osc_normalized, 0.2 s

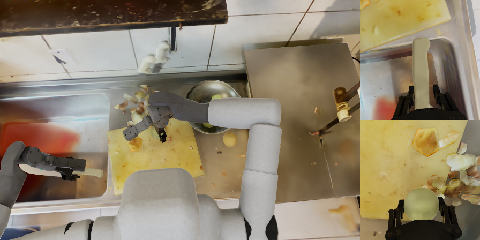R 380 35 394, 4 11 -99, 91 41 8, 64. L 249 370 341, -5 -36 -93, -99 12 0, 36. Camera 12 -29 1476, 36 -2 -93, -6 -100 0

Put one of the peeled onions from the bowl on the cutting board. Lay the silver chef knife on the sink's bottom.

[-0.057, 0.085, -0.008, 0.008, -0.006, 0.052, 0.35, 0.008, 0.117, -0.138, -0.003, -0.007, 0.013, 1.00]
